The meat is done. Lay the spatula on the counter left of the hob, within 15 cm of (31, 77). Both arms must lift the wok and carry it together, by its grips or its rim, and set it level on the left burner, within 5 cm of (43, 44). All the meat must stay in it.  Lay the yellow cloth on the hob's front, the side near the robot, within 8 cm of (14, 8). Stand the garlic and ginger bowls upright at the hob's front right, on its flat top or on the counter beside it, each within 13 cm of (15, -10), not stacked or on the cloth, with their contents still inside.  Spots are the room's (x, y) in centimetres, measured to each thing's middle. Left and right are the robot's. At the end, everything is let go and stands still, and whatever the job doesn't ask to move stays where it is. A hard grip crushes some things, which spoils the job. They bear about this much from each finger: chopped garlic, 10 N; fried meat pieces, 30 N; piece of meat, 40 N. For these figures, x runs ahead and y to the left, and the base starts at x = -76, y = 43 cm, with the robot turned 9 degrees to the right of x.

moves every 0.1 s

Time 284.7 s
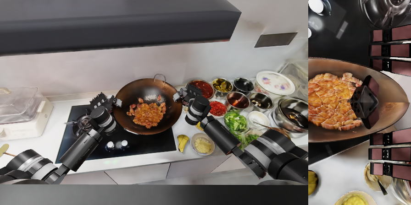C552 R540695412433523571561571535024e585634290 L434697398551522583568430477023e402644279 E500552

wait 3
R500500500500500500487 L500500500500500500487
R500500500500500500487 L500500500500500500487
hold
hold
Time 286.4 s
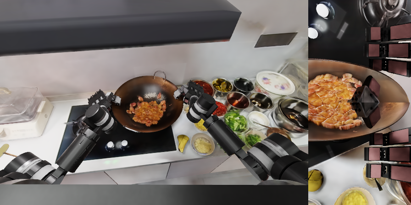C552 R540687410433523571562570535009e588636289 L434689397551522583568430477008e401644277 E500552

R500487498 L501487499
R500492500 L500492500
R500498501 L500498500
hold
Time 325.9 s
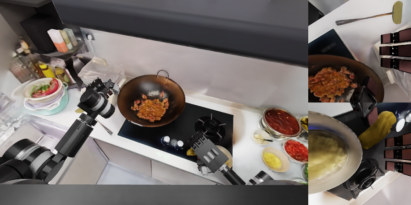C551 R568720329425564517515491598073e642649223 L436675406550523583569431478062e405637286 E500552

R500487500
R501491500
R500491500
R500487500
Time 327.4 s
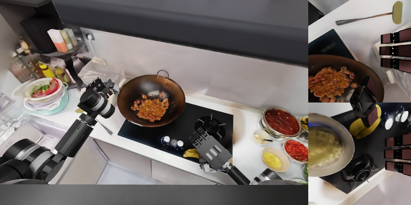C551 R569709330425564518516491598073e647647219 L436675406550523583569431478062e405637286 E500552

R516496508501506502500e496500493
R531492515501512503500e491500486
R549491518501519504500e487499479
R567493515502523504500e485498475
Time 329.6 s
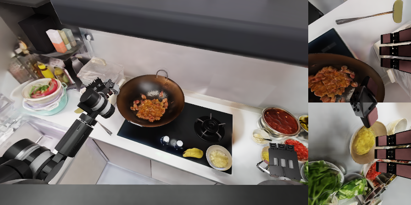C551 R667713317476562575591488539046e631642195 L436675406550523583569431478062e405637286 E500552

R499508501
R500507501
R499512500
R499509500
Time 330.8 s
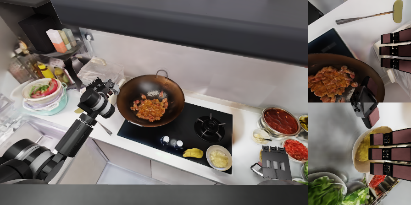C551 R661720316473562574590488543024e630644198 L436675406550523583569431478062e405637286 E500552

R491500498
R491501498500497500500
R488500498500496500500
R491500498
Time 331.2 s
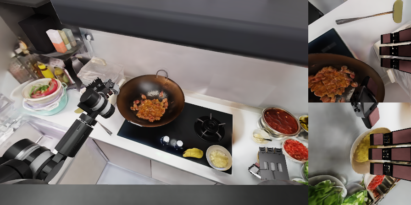C551 R657720315470561573588488546024e630643197 L436675406550523583569431478062e405637286 E500552

R491500498500498500500
R488500498500497500500
R491500498
R491500498499497500500
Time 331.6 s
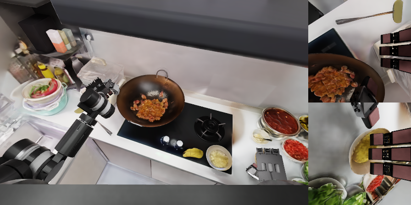C551 R652720314467562572586488549024e630643196 L436675406550523583569431478062e405637286 E500552

R488500498499496500500
R491500498
R491500498500498500500
R488499498500497500500
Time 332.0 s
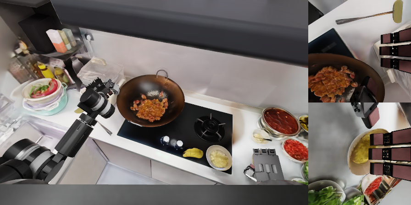C551 R648720314465562570584488553024e630642195 L436675406550523583569431478062e405637286 E500552

R491500498
R491500498500498500500
R488500498500496500500
R491500498
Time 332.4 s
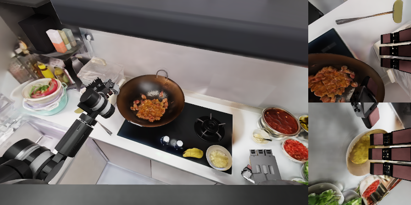C551 R643720313462562568582488556024e630642193 L436675406550523583569431478062e405637286 E500552

R491500498500498500500
R487500498500497500500
R491500498
R491500498500498500500
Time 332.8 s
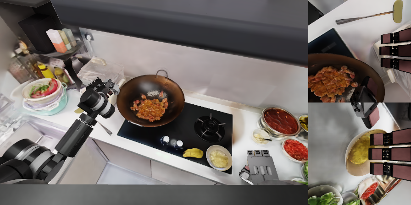C551 R639720312459562567580488559024e630642193 L436675406550523583569431478062e405637286 E500552

R488500498500497500500
R491500498
R491500498500497500500
R488500498500496500500
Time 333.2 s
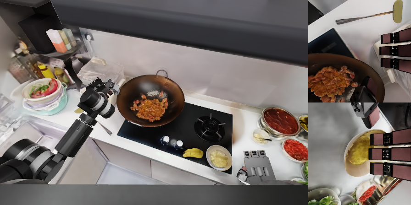C551 R635720311457562565577488562024e630641192 L436675406550523583569431478062e405637286 E500552

R492499498
R491499498500498500500
R487500498500497500500
R491500498
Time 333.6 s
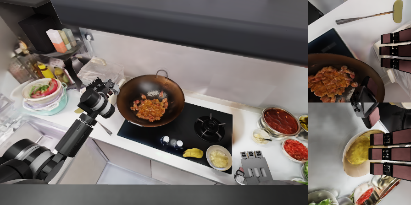C551 R631720310454562564575488565024e630641191 L436675406550523583569431478062e405637286 E500552

R491500498500498500500
R487500498500496500500
R491500499
R492500498500498500500
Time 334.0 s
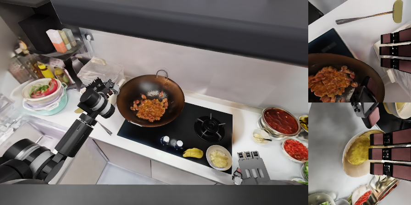C551 R626720310452562562572488568024e630641191 L436675406550523583569431478062e405637286 E500552

R489500498500497500500
R491500498
R498500499500499500512
R502500500500499500512
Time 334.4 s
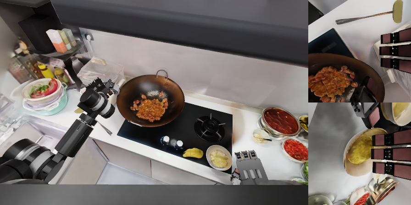C551 R623720309450562560570488570033e630641191 L436675406550523583569431478062e405637286 E500552

R502497501500500500511
R501494501500500500508
R501490500
R501487500
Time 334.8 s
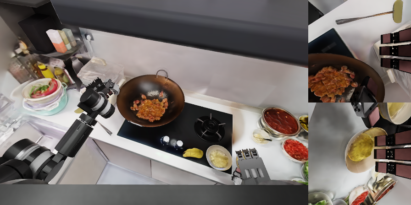C551 R624717309450562560570488570043e632639189 L436675406550523583569431478062e405637286 E500552

R500492499
R500492499500500500506
R500488500500500500506
R500492500
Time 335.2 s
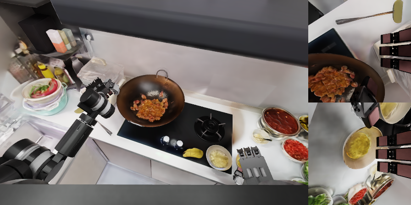C551 R624713309450562560570488570049e632638186 L436675406550523583569431478062e405637286 E500552

R500492500
R500488500
R500492500
hold
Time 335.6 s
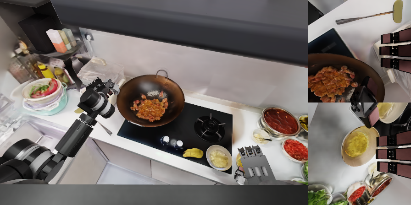C551 R624710309450562560570488570049e633636185 L436675406550523583569431478062e405637286 E500552

hold
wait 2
R502494495e500496494
R503478485e504484481
R503462476e508472468
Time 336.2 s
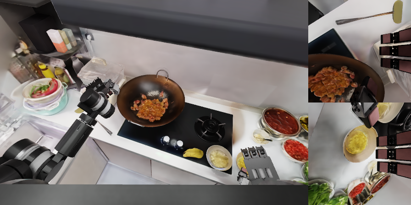C551 R625702305450562560570488570049e634631179 L436675406550523583569431478062e405637286 E500552

R502454472e510465464
R499456475e509465469
R497471484e506477481
R499489493e502491493
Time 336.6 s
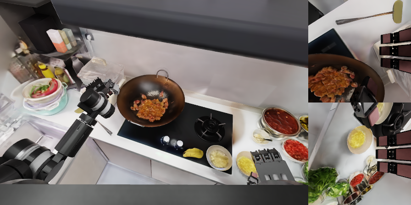C551 R625687297450562560570488570049e638620168 L436675406550523583569431478062e405637286 E500552

R500498499
hold
hold
hold
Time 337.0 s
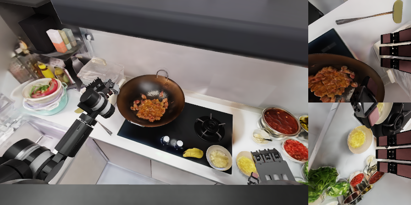C551 R625687296450562560570488570049e638619167 L436675406550523583569431478062e405637286 E500552

hold
hold
hold
hold
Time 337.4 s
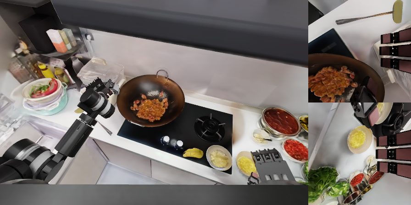C551 R625687296450562560570488570049e638619167 L436675406550523583569431478062e405637286 E500552

hold
hold
hold
hold
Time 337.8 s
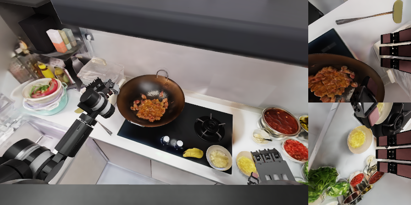C551 R625687296450562560570488570049e638619167 L436675406550523583569431478062e405637286 E500552

done
